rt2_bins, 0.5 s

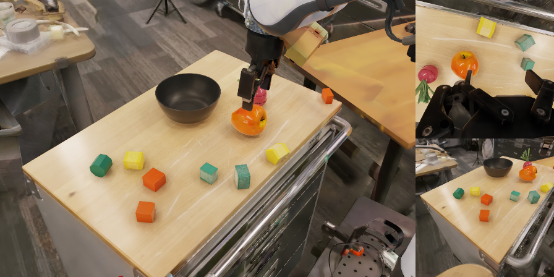R 438 -81 159, 4 3 -100, -18 98 2, 88. Camera 56 544 686, 48 -58 -66, -77 -64 0

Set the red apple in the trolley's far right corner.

0 145 106 106 125 132 127 1
